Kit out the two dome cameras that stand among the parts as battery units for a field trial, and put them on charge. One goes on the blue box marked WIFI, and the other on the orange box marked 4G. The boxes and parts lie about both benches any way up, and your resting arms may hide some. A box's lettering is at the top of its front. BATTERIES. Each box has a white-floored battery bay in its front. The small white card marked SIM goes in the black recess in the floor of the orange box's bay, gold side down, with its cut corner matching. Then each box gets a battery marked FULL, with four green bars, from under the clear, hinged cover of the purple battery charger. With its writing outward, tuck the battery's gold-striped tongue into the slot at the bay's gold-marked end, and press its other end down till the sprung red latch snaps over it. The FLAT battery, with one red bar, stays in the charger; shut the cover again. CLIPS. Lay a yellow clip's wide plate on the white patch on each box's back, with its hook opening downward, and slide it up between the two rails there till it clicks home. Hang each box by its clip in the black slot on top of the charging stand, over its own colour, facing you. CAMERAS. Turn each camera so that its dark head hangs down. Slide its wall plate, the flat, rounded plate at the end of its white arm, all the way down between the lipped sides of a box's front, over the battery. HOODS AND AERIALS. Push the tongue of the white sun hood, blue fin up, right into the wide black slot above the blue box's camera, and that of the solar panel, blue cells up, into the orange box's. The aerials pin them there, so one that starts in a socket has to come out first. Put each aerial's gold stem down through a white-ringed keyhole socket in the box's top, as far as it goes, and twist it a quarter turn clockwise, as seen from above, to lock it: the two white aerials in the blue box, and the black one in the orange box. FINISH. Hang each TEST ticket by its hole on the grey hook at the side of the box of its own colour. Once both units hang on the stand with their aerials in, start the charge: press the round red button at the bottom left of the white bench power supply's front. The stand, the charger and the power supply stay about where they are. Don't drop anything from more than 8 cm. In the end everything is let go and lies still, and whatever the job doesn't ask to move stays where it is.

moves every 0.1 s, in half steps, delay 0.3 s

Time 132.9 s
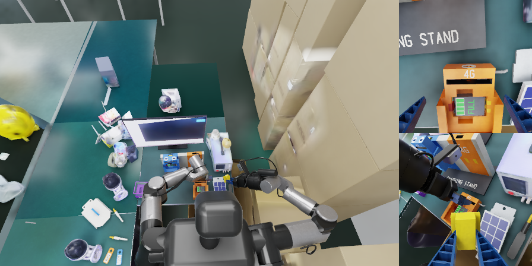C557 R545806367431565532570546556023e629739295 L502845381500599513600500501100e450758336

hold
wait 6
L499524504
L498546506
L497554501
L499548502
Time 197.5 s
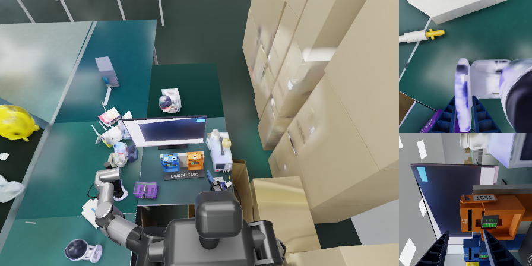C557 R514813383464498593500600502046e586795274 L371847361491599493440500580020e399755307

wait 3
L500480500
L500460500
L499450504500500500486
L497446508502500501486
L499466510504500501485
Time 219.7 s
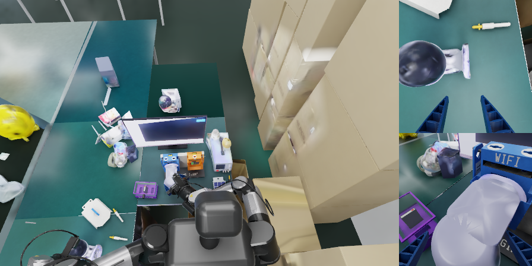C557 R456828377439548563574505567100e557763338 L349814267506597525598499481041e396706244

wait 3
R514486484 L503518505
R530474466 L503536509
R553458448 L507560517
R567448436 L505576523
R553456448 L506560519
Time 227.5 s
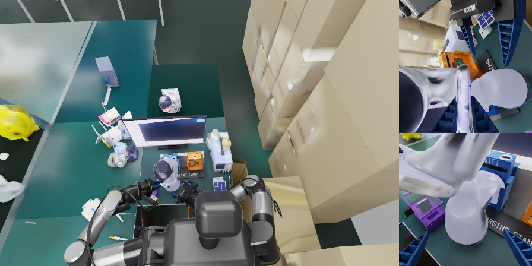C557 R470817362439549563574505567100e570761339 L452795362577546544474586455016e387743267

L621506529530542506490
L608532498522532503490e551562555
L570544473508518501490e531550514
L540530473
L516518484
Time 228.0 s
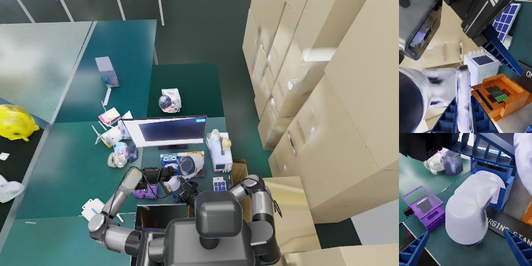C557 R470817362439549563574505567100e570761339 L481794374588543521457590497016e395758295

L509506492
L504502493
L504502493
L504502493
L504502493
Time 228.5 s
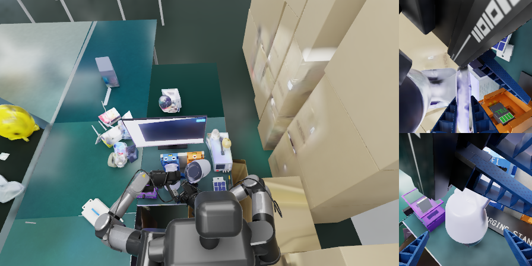C557 R470817362439549563574505567100e570762338 L488799371589542519457590501016e399765296

L504502493
L504502493
R497506482485506501500 L504502493
R498516461472512503500 L504502495
R495530431452518505500
R496544410439524505500 L501498504
R493542405437526507500 L501496504
R494542403435524506500 L499498504
R501540408435526506500e503550465 L499498502
R507540414436528504500e511552459
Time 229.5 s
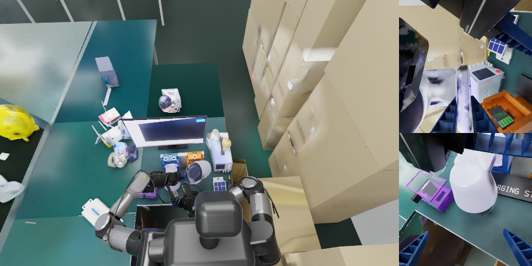C557 R470824348447568550583528549100e568765336 L488800369589542517457590501016e399765296

R527542425436532502500
R541536440436532502500
R568532459439534499500
R590528477442538496500
R611522495447538495500
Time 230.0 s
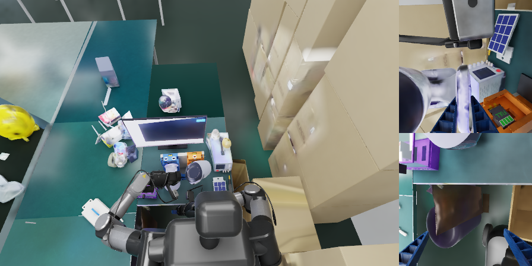C557 R473834327453586518588547504100e571774329 L488800370589542518457590501016e399765296

R624516507449538494500
R630506520458538494500e608476453
R628498525465538497500e604470446
R628486527475536500500
R626476533482536503500
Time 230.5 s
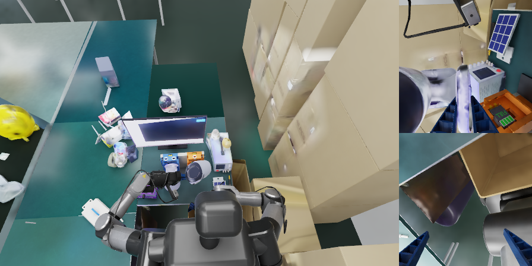C557 R499839324457589489583535456100e594772322 L488799370589542518457590501016e399765296

R618460537493534508500
R615452540500532513500
R594434548503530518500
R576422557504530520500
R535408566507524523500e528448459
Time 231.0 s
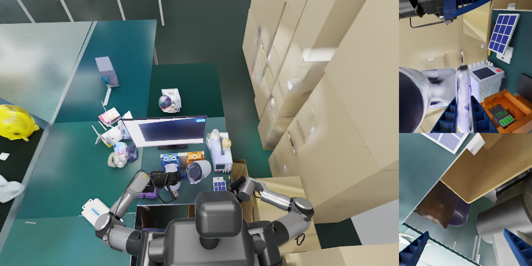C557 R529831333448585489564529429100e618757308 L488799370589542518457590501016e399765296

R507404570506518525500e511478478
R473398569507510530500
R462400572507508530500
R447398571508506532500
R445398570508506532500
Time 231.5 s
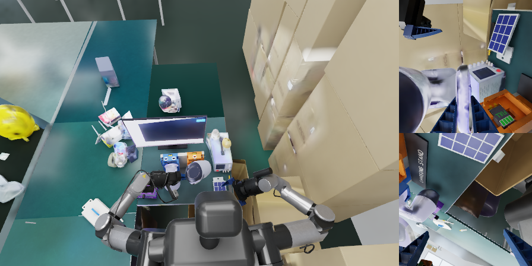C557 R539808348430572504541545421100e628743298 L488799370589542518457590501016e399765296

R443398570507504530500
R443396570507504530500
R456420551505504525500e472536533
R471448530503502516500e479528520
R487478515501500509500
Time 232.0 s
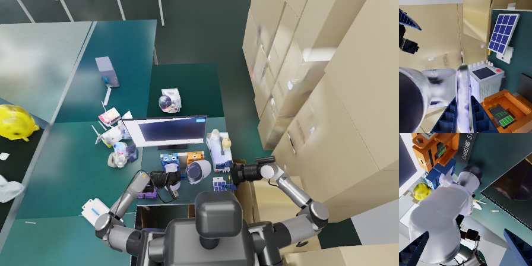C557 R527783366415551512524559422100e624748304 L488799370589542518457590501016e399765296

R494492504
hold
hold
hold
R478508503496502501500
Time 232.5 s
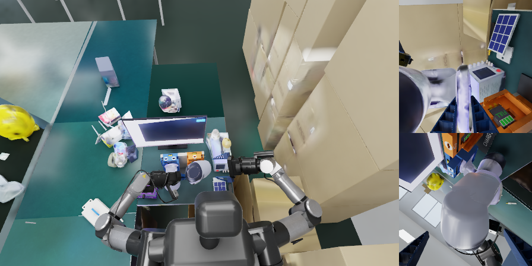C557 R522774372410542514517563424100e620753309 L488799370589542518457590501016e399765296

R460518508492502499500
R449522507492498497500
R451520509492500497500
R459516510
R467514506
R473512504
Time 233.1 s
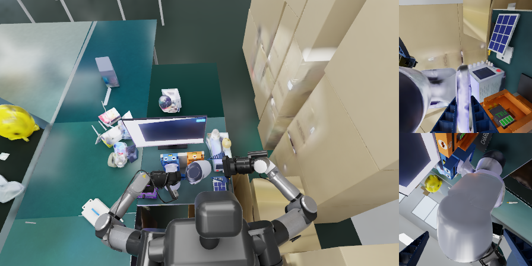C557 R514778373411544513517558421100e617754313 L488799370589542518457590501016e399765296

R478512503
R484510503
R487508502
R491504503
R493504502
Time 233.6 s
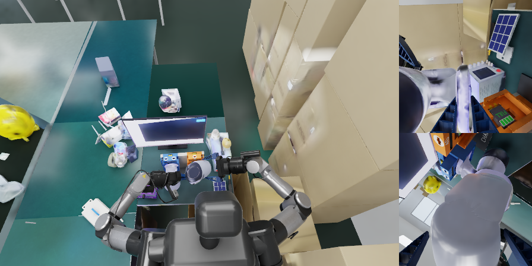C557 R507781375411544513517558420100e613757317 L488799370589542518457590501016e399765296

R497502503500500500470
R497502501500500500470
R499502502500500500478
R500502500500500500478
R500502500500500500478
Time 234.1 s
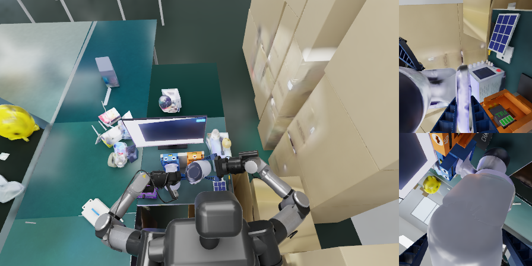C557 R506781375411544513517558420093e612757318 L488799370589542518457590501016e399765296

hold
hold
hold
hold
L500500500500500500528
L500500500500500500528
L500502500500500500521
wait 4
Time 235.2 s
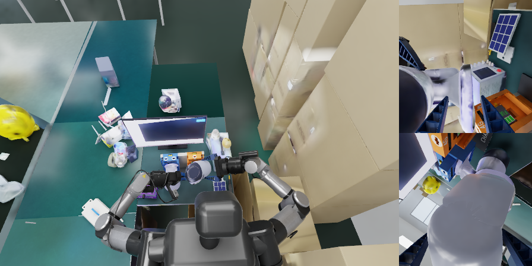C557 R506782375411544512517557420093e612757318 L489799370589542518457590501042e399764296

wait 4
L473488493
L447476489
L432466490
L432468490
L459480497
L487494502
L500498500
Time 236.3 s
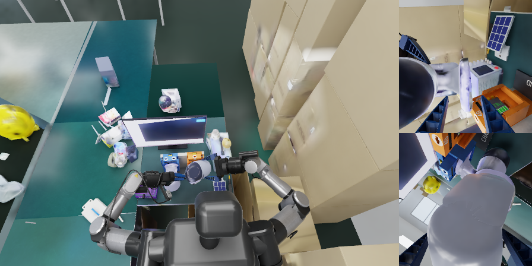C557 R506782375411544513517558420093e612757318 L479795367589542517457590501042e395761292

hold
R494496492511494493490 L479502493497488491500
R489492482522488484490 L458508488492476480500
R486488472538478475490 L430520481485460470500
R485490468549472468490 L414520480483448463500
R484494472552470469490 L405526475480444460500
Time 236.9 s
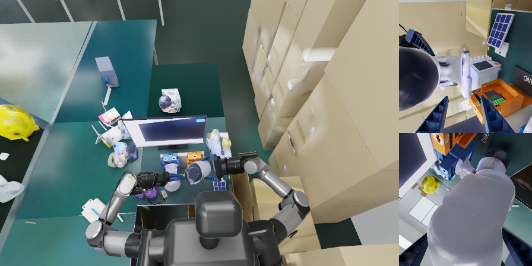C557 R505781374412546512521561423093e612756319 L473793367590538522461592497042e394761285

R485498476552470469490 L406526473480446460500
R487506483554472469490 L405526475480446460500
R485506487556472472490 L404526477477444461500e555530398
R484514491554472471490 L404526477477444461500e560524408
R481518494556472472490e477506520 L405522475479446461500
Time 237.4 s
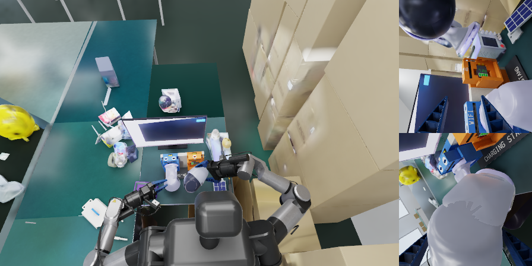C557 R501781367424562517554576463093e611749324 L451798361581514557501596473042e398767258

R479524499555474474490e473518517 L405522475479446461500
R480528504555476474490 L405522475476446463500
R482536509557480474490 L406524473476446463500
R482540511557482474490 L408524474476446463500e549494447
R485552514556486472490 L408524472476446463495
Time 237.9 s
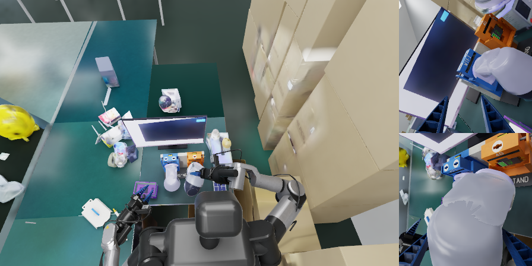C557 R497785367435568534575565514093e606749328 L427805356548506588549581467042e411771237

R488558517558488471490 L408520474478446465495
R494568517556494470490 L406522471476448465500
R503578518554498469490 L408522472476448463500
R506568513539500477490 L408522472476448465500
R507552504522502484490e483546473 L412522473476448465500
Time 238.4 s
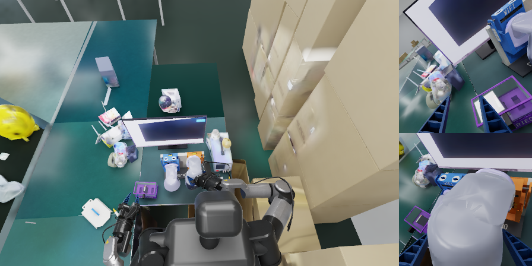C557 R494795373445557562583526550093e598759329 L403811349504518598585551487037e420768225

R505524504511502491490 L409522474475450467500
R503510499 L409522474475450467500
L409520474475450467500
L411520477475450467500
L406518478473450466500e413422572
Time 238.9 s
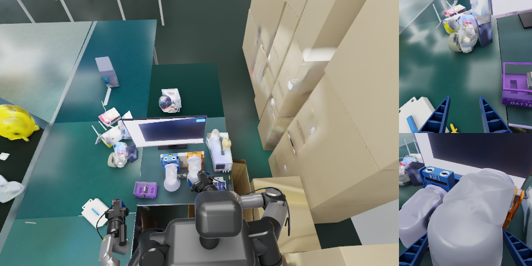C557 R495807375453547575585501553093e593771325 L378819341469545584595520524037e413758225

L404518477473450466500e414410589
L401518476471452467500
L401520476471452467500
L425512484480466479500
L451506490487478487500
